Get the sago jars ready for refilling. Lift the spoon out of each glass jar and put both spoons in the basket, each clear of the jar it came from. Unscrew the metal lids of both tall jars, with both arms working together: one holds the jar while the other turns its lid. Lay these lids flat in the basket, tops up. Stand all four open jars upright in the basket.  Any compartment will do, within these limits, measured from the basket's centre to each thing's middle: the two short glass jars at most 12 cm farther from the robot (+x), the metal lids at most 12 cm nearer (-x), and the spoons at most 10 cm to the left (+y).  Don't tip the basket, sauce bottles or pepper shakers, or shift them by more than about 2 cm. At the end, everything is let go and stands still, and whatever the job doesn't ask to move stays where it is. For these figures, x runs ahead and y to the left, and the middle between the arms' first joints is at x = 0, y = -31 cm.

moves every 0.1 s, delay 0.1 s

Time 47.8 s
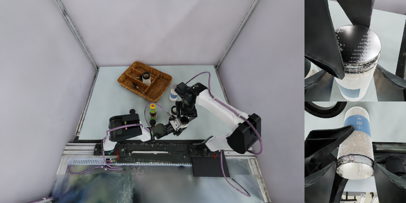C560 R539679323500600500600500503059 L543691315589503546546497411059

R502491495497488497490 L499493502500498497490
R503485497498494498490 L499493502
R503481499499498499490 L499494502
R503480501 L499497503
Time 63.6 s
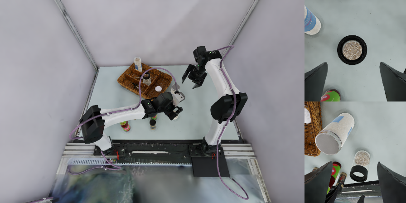C560 R554661378494596526582520447070 L528677334567560543554500416083

R510492483497511502500 L512516511501497498500
R507493486498507501500 L508515508
R505494488499504501500 L506510507
R504494489 L504507506
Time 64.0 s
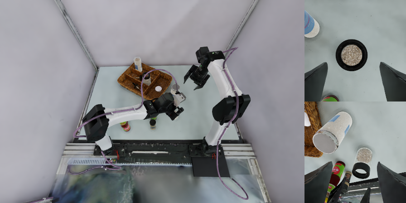C560 R555661376495597525577520440070 L531679335568559544554500416083

R504494489 L503507505
R504493490 L502508505
R504493491 L502509505
R503493492 L502509504
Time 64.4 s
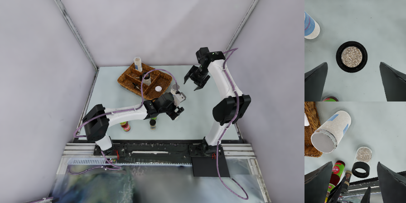C560 R556660375495597524577520439070 L531679335568558544555500416083

R502496495 L501507503
R501500497 L500503502
R500503499
R500503500
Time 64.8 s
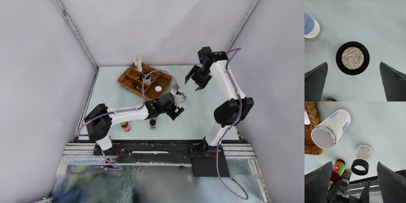C560 R556658373495596526576520439070 L531681336567559545556500417083

R500503501
R500503501
R500503501
R500503501
R500502502
R500501502
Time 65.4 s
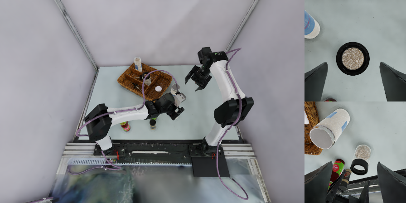C560 R556659373495597525576520439070 L532681336567559545556500417083

R500501502
R500501502
R500501502
hold
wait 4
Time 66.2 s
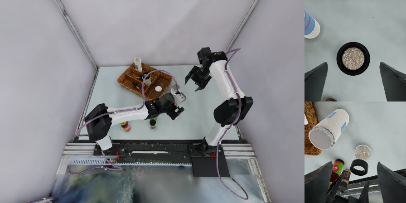C560 R556659373495597524576519438070 L531681336567559545556500417083

R500498501 L502503502
L504508504
L507515506
L510522507
L512526506
L512525504
L510518503
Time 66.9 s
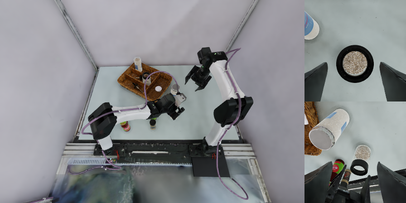C560 R556659373495597524576520438070 L534687338566560545556500417083

L509513502
L506509501
L505508500
L503507500
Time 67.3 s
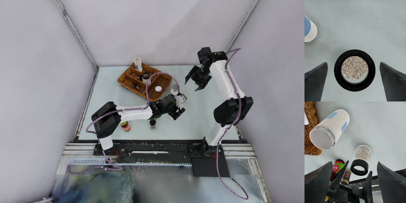C560 R556659373495597525576520438070 L535688339567559546556500417083

L503507499
L502508499
L502508499
L502508499499501501460
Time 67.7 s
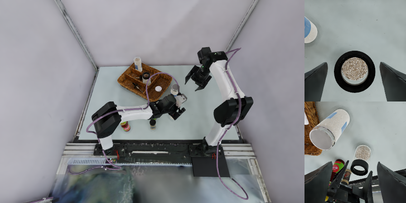C560 R556659373495597525576520438070 L535689339567558546556500417083

L501506498499501501460
L501503498500501501460
L500502499500501501460
L500502499500501501460
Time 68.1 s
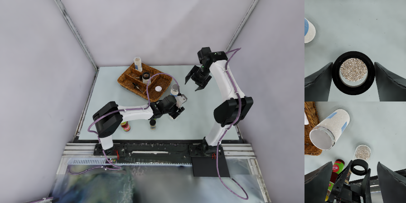C560 R556659373495597525576520438070 L536690339567559545556500417064

L500502499500501501460
L502488501502500498490
L504474502503500496490
L501469501503500497490
L499464499502501498490
L499457499502501497490
L500451499502500497490
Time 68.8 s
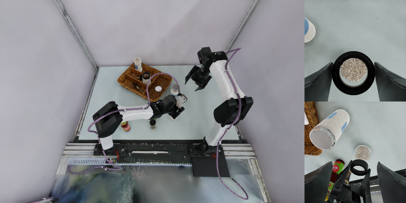C560 R556659373495597525576520438070 L535690339566561544556500417064

L502451500503500495490
L505451502504500493490
L508452503505500491490
L509452504506500490490
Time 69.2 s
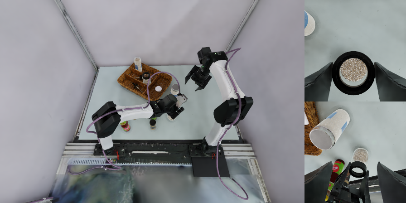C560 R556659373495597525576520438070 L533689338562565543556501417064

L499447515505497491490
L487442525505494492490
L475435539505491493490
L465436548505488494490
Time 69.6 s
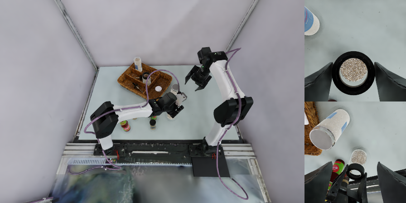C560 R556659373495597525576520438070 L530683342561564546559501419064

L459440552504487495490
L456444552503486495490
L453453554503486496490
L453460556502486497490
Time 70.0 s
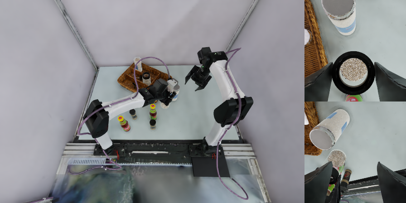C560 R556659373495597525576520438070 L517673360553564556572501431064

L454467555503486497490
L456471554503487497490
L462478549504488496490
L466485545503489496490
